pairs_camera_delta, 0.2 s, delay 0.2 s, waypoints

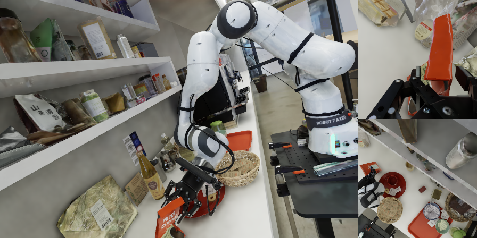R -30 326 575, -60 72 -36, -76 -37 53, 60. Camera 530, -37 -91 -20

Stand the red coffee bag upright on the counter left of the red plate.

position x=+28 y=-26 z=+29 rotation rx=+0.3 ry=+0.4 rz=-0.7 grip=-1
